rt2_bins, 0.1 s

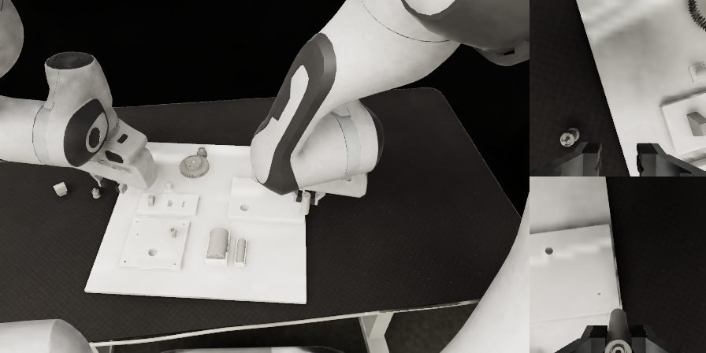R 429 -117 82, 0 1 -100, -25 -97 -1, 16. L 513 253 54, 1 1 -100, -43 -90 -1, 25. Camera -122 3 726, 69 -5 -73, -7 -100 0

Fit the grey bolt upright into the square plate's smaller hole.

0 126 139 129 128 128 128 255 130 135 127 128 128 119 167
